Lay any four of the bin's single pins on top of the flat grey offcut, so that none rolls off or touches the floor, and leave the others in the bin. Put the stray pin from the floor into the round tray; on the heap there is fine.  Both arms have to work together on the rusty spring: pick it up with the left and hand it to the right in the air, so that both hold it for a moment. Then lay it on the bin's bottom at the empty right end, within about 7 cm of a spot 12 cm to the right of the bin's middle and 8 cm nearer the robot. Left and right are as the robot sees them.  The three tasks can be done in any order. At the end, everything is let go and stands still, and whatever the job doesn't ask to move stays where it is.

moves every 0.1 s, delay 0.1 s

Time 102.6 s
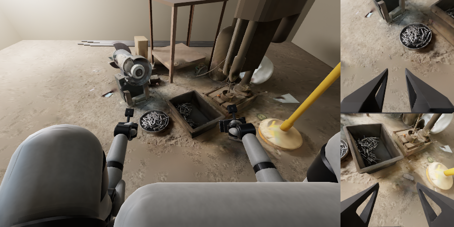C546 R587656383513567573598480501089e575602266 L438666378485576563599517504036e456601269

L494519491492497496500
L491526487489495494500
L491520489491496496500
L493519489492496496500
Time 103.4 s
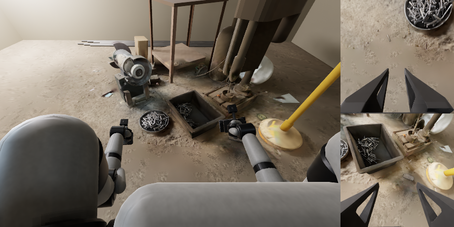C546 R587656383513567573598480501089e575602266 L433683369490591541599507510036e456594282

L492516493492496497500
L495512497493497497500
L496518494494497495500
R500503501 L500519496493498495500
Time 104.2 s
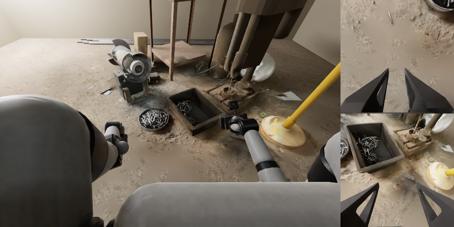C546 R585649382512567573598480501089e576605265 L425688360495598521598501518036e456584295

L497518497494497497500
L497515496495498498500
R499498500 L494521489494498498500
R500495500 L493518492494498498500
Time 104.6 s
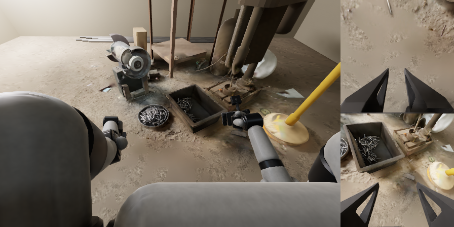C546 R584645381513568573598480501089e576607264 L424686360499599516598498520036e455584296

R500494501 L491524484493497498500
R500496500 L494520490494498498500
R499499499 L496514495494499498500
R499497499 L498508499496499499500
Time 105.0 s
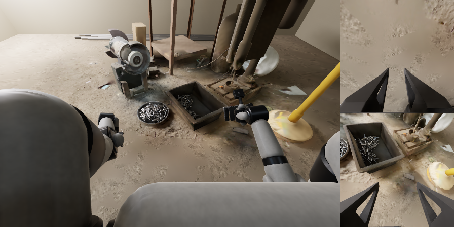C546 R590632378513567573598480501089e583602261 L427679352502600508597496524036e458578293

R500495500 L495516492497498499500
R499494499 L495517491493498498500
R500493500 L493523484493497497500
L494520490494498498500
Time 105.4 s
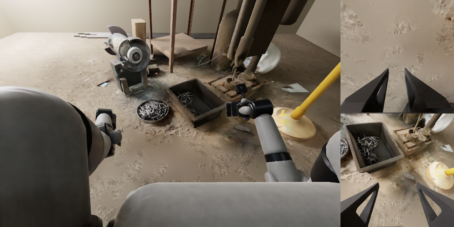C546 R587624387512567574598480502089e583603272 L424677356505600503596495528036e456578301

R500502499 L495515496493498498500
L490510516502499502500
R499496500 L484511530510500506500
R499496499 L486511524509500506500
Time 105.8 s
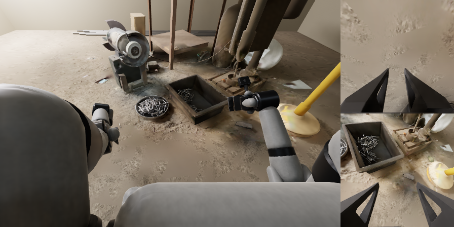C546 R584614380513567573598480501089e580598268 L416669356503600506596496528036e451575295

R499497499 L497510502510500506500
R500495499 L506508488514500507500
R500492500 L516513470510500505500e524585429
R500494500 L524522452503499501500e522565436
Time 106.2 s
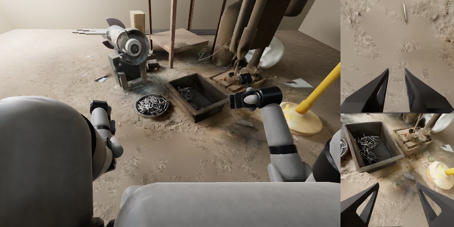C546 R585612385513567573598480501089e581599274 L415665366493597523596500527036e455589290

L523523451e517543450
L515517463497499499500
L509509476
L505505486
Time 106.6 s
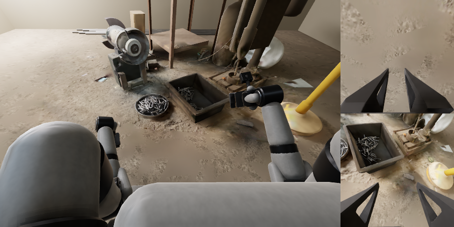C546 R585612385513567573598480502089e582599274 L422671352494597522596499527036e460603274

L504507485
L505507484
L505507485
L504507486
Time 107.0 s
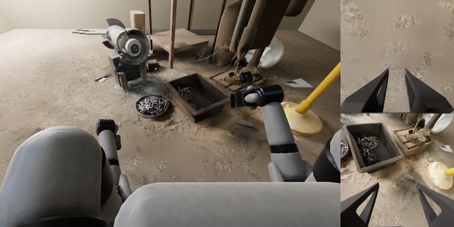C546 R585612385513567573598480502089e582599274 L424671348494597523596500527036e461606270

L504506487
L504507487
L504507488
L504506489
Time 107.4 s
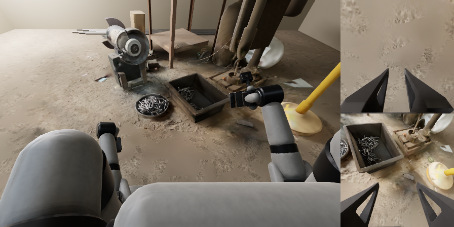C546 R585612385513567573598480502089e582599274 L425672346494597523596500527036e462607267

L502505491
L501504493
L500504494
L500504495
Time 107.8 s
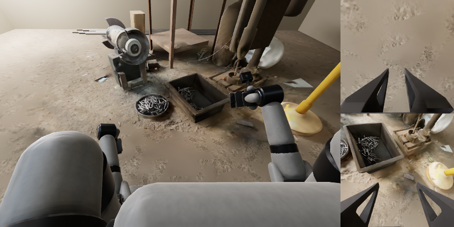C546 R585612385513567573598480502089e582599274 L426672345494597523596499527036e463607266

L500504495
L500504495
L501504495
L500503497
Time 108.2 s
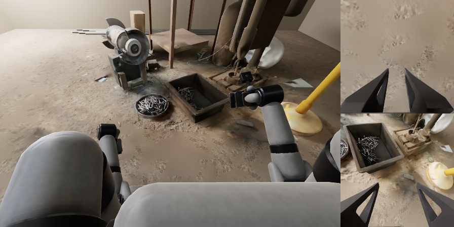C546 R585612385513567573598480502089e582599274 L426673344494597521596500528036e463607266

L500502499
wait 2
B505500501
B510499503
B514499504
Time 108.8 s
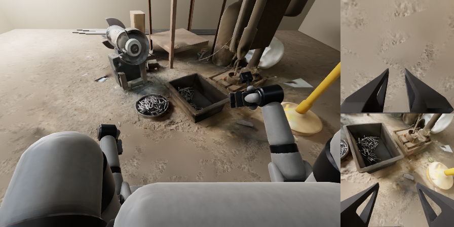C546 R585612385513567573598480502089e582599275 L426673344494598521596500528036e463608267

B517499504
B518498505
B519498505
B519498505
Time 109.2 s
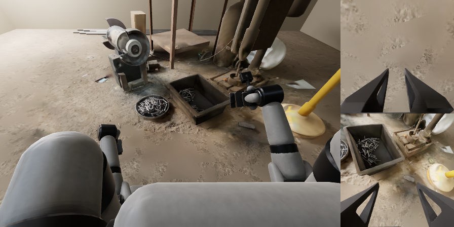C546 R585612383513567573598480501089e581599273 L426673342494598521596500527036e463608265

B519498505
B519498505
B519497505
B519497505
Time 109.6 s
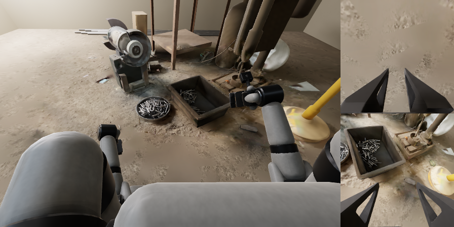C545 R585608387513567573598480501089e581595276 L426669347494598521596500527036e462604269

B518497504
B518498504
B518498505
B519498505
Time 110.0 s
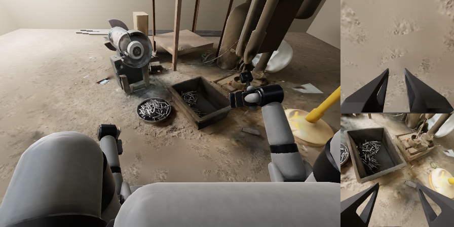C546 R586615381512567573598480502089e583602270 L427676339494598521596500528036e464611262

B519498505
B519498505
B519497505
B518497505
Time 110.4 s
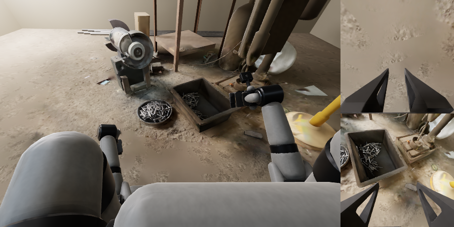C545 R585610385512567573598480502089e581597274 L426671343494598521596500528036e463606266

B518497505
B518498505
B519498505
B519498505
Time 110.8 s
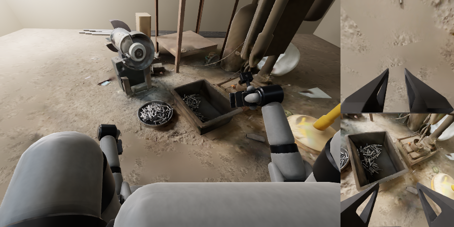C546 R586611384513567573598480502089e582598274 L427672343494598521596500528036e463607265

B519498505
B519498505
B518497505
B518497504
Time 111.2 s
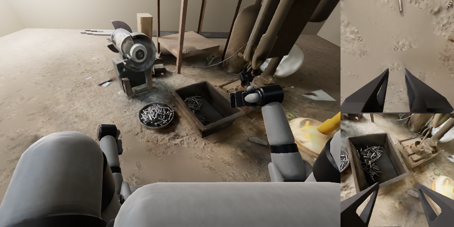C546 R588614385512567573598480502089e584601274 L429675342494598521596500528036e466610265

B518497504
B519498505
B519498505
B519498505
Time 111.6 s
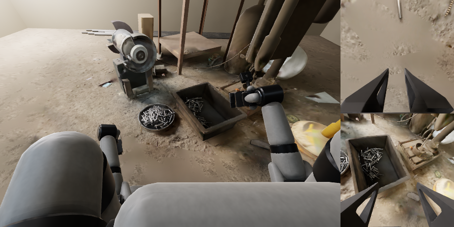C546 R587611381512567573598480502089e584598270 L428672338494598521596500528036e466607261

B519498505
B519498505
B519498505
B518498505
